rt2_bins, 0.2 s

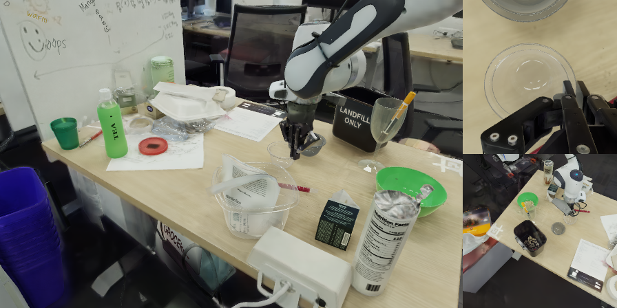R 699 -99 63, 0 -1 -100, -100 8 0, 9. Camera 255 512 522, 64 -55 -53, -64 -77 2

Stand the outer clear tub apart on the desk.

0 128 128 127 128 128 128 189
